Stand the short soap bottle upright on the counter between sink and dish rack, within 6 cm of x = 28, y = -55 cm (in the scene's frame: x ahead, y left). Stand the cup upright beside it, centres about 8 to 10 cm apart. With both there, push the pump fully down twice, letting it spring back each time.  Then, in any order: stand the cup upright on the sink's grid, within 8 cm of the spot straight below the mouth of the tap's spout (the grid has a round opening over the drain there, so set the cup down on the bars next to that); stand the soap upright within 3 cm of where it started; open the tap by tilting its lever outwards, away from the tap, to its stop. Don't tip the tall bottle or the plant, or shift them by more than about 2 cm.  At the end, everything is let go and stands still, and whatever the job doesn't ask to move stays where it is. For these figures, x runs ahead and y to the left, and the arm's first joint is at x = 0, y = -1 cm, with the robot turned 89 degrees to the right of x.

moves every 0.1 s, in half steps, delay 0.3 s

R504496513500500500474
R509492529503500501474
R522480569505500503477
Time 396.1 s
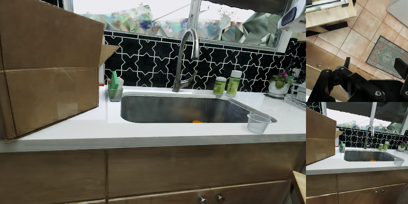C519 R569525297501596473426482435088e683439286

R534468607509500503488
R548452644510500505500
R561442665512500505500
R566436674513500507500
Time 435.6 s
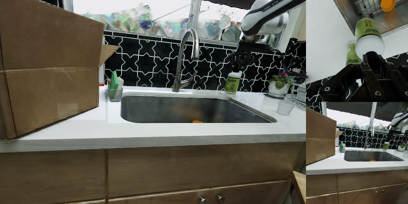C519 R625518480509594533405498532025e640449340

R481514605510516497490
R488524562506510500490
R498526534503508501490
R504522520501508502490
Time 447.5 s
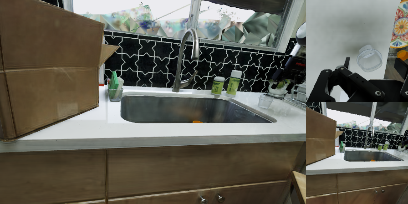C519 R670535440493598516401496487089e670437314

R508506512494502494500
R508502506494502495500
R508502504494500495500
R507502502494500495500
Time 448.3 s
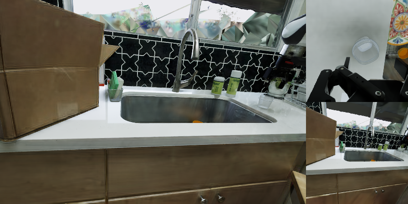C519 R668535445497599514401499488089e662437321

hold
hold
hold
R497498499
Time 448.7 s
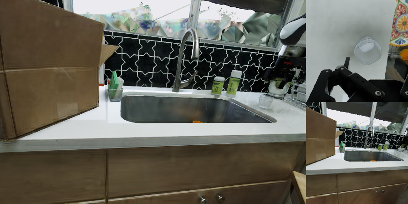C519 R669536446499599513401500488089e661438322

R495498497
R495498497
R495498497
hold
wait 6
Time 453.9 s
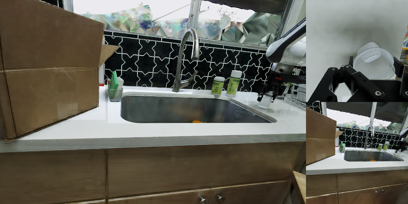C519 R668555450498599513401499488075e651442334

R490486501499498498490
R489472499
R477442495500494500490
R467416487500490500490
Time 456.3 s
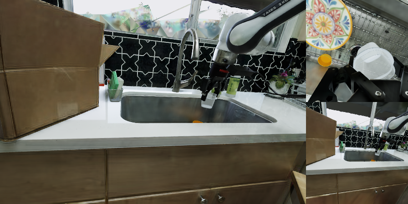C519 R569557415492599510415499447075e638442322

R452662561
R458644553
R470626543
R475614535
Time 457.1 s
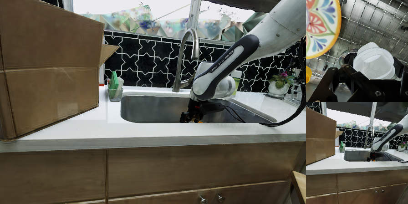C519 R559596424495599510415501447075e613462338

R492552513
R491546511
R493542511
R493540511
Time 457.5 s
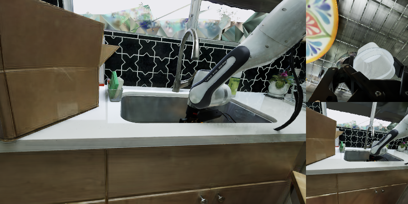C519 R559604425495599510415501447075e610467341

R495536510
R495530510
R497528509
R496526508
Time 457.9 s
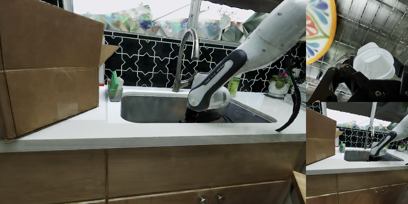C519 R558607426495599511416501446075e609469342

R496524508
R496524508
R496522508
R498518507
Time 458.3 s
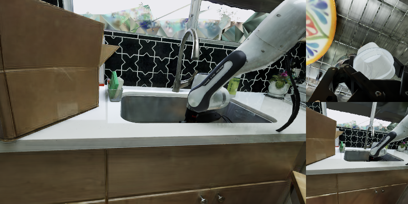C519 R558608426494599511415501447075e609470343

R497510503
R498504501
R501504497
R501504497
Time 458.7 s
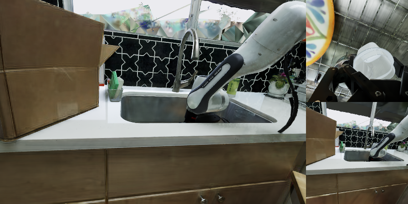C519 R558610427493599511415500447075e609471344

R501504497
R501504497500500500514
R501504497500500500514
R503490495500500500514
R503472495502500499507
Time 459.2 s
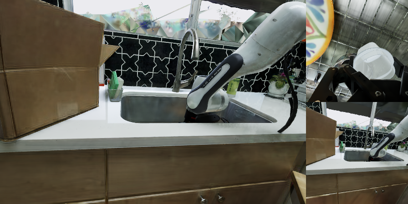C519 R558610427493599511415500447075e609472344

R506426494
R509388489505502503500
R523346480505502503500
R540320466504504501500
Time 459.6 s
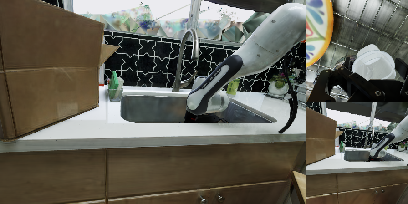C519 R557610427493599511415500447089e609470343

R561300453502504499500
R573290445502506499500
R584288453501508502500
R590290461499510504500
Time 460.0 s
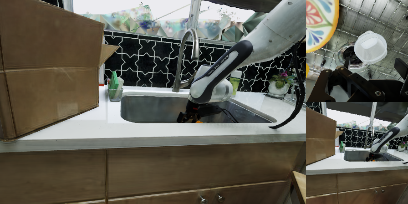C519 R557594429490598516415500447089e614463339

R596300484499512509500
R599310507498514513500
R600326531499516515500
R600338550497516518500
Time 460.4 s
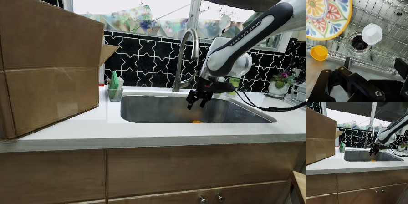C519 R566561430487597520414499449089e630447328

R591348574498514520500
R578354593498514521500
R548372617499512523500
R523388638499512523500
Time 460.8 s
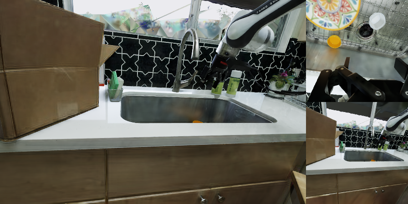C519 R579536439479595523410491456089e643440324

R491420650500512519500
R468450657499512515500
R457478642499510511500
R454490626498508507500
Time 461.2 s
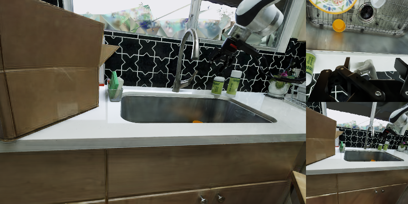C519 R586518455468591525410479462089e644441327

R463494594497504505500
R472488565
R486484536
R495480516
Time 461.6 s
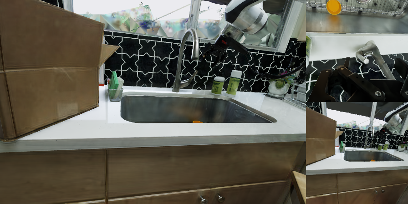C519 R580515476463588528410472467089e635451341

R499478503
R501480496
R502482493
R501484491
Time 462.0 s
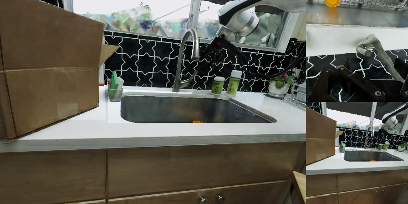C519 R578515482462588529410472466089e632456347

R502486493
R503490495
R503496495
R503498497
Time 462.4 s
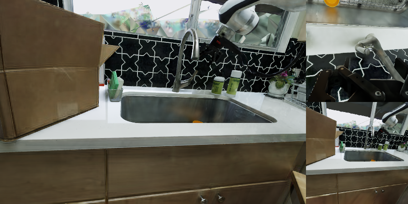C519 R578514482462588528410472466089e632456347

R503500497
R503500497
R503500497
R503500497
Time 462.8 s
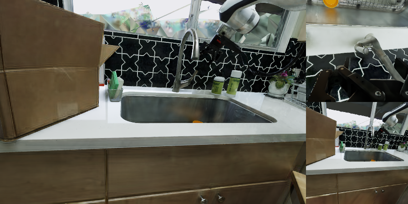C519 R578513481462588527410471467089e632456347

R503500497
R503500497
R503500497
R503500497
R503500497
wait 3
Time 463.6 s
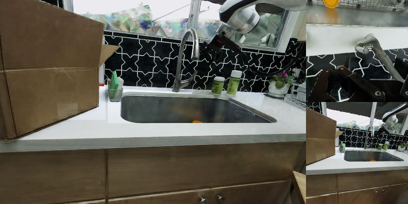C519 R578513481462588527410471467089e632456347

hold
hold
hold
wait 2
R493512504500500500460
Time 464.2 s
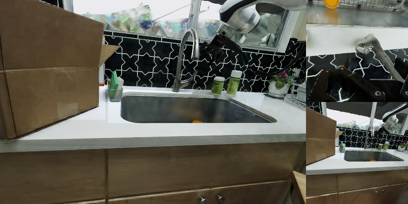C519 R578513481462589527410471467089e633456347

R491524511502502499460
R486542521502502499460
R481556531502502499467
R477562539504502501477
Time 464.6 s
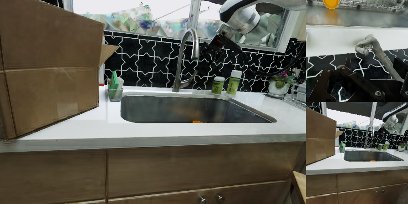C519 R578514480462589526410471467075e632456347

R472560543505502503488
R470554543506500505500
R469544541504500505500
R480534544504500505500
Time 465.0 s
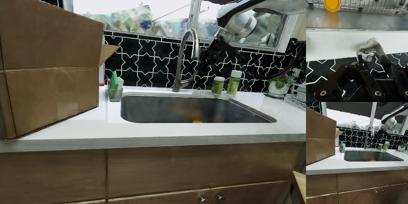C519 R577520481464590526409473468042e631457348

R489526545506500506500
R505520549506500506500
R516514550506500506500
R523512552506498506500
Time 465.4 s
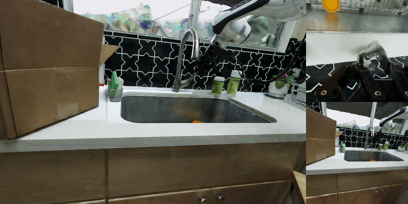C519 R575527483465590525409473468041e629460350

R523510553506498506500
R524512555506496506500
R522516556504496507500
R519518555504496507500
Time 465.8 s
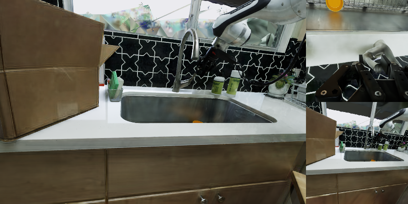C519 R579529486465590526409473470041e630462352

R516520551504496505500
R511518547504496505500
R505516542502494506500
R499512536502494506500
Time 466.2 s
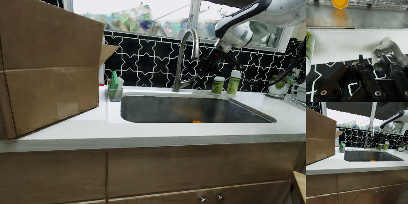C519 R585531490465590527408473470041e631463355

R498510532502496506500
R499510530504496505500
R499510530504496505500
R499510530504496505500
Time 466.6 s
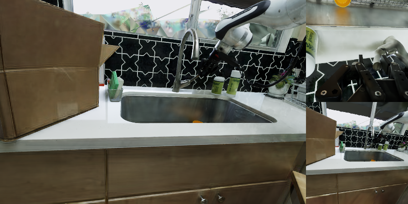C519 R586532492465590527409473469041e631465357

R499510530504496505500
R500510527
R503508522
R507506517
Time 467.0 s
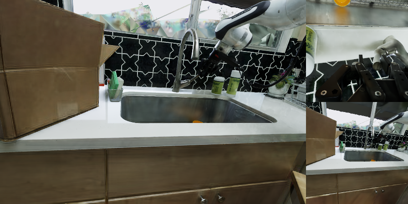C519 R585532492463589527409472469041e632466357

R510506512
R511504509
R513504507
R513504507
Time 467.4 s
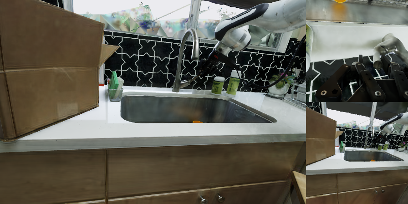C519 R584532494461588527411470467041e632468359

R513492500501502497540
R509482495501502497540
R505448475501502497540
R494414454501500497534
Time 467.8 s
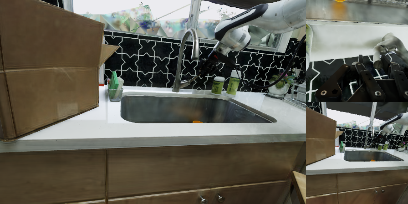C519 R584532495461588527411470467043e632468360

R501392422499500498524
R510384394497500499514
R521398382494502500505
R526418376492502501500
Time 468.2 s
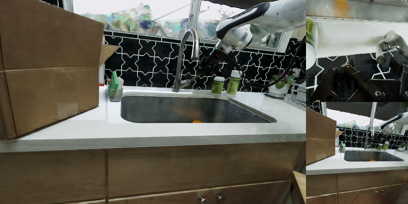C519 R586526496462588529410472466084e633465357

R522446390492502501500
R516468405492502501500
R506486425492502501500
R500494439494502500500
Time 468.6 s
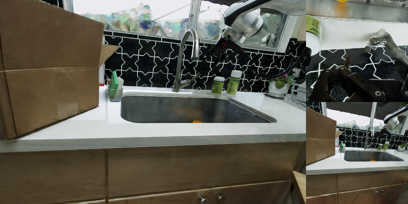C519 R590512487462587530410473466088e636456350

R495498451494502500500
R494496456
R494494460
R494492460
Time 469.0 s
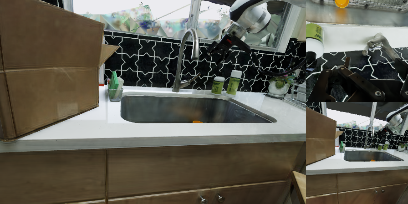C519 R591511482462588529410472466088e638452345

R495490464
R497494471
R503500482
R506506494
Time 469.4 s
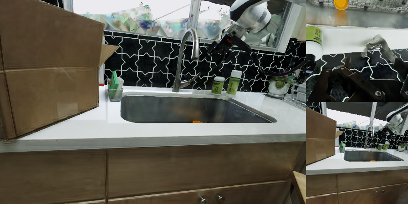C519 R590511480462588528410472467088e638451344

R505508503
R502506506
R497502509
R497500509
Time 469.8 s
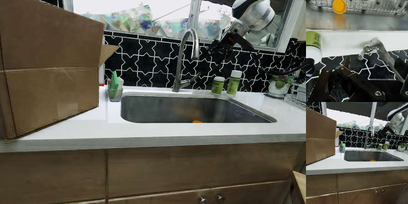C519 R591510476462588527410471468088e639449341

R497498509
R496500508
R496500508
R496500508
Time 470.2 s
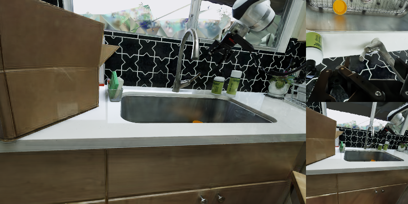C519 R591510476462588527410471468088e639449341

R495500506
R497500505
R497500505
R497500505
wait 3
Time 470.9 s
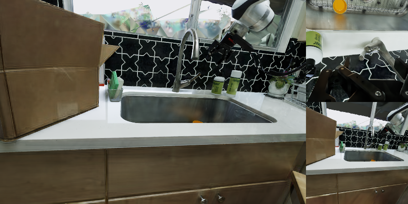C519 R591510477462588527410471468088e639449341

hold
hold
hold
hold
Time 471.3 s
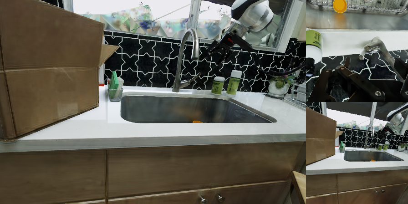C519 R590510477462588528410472468088e639450342

hold
hold
hold
hold
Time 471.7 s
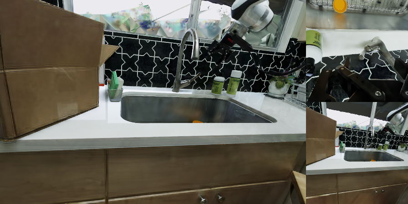C519 R590510477462588528410472468088e639450342

hold
hold
hold
hold
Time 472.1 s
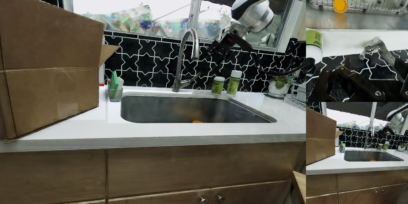C519 R590510477462588528410471468088e639450342

hold
hold
hold
hold
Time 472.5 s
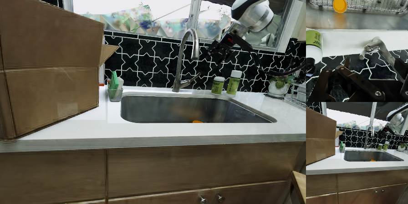C519 R590510477462588528410471468088e639450342

done
